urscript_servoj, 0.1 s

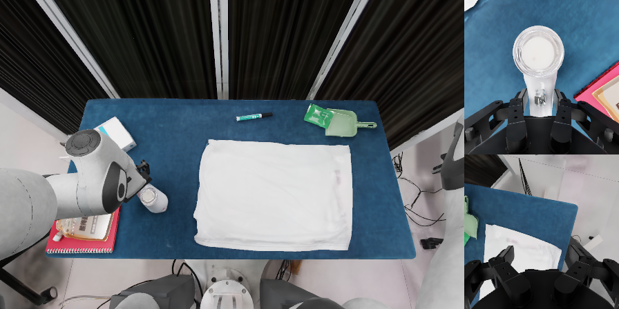R joints -91 -34 51 -139 28 114 -26, 350 -495 305, 0 0 -100, -97 -24 0, 85. L joints -5 3 12 -158 -1 161 94, 385 305 72, 0 1 -100, -76 65 1, 41. Camera 189 -5 858, 38 1 -93, 5 -100 1
servoj([-1.5888, -0.5897, 0.8820, -2.4311, 0.4856, 1.9820, -0.4565]) # right
rq_move(1) # right
servoj([-0.0790, 0.0565, 0.2102, -2.7602, -0.0253, 2.8132, 1.6457]) # left
rq_move(133) # left

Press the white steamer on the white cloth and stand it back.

rq_move(0) # right
servoj([-0.0764, 0.0521, 0.2130, -2.7579, -0.0200, 2.8087, 1.6464]) # left
rq_move(253) # left
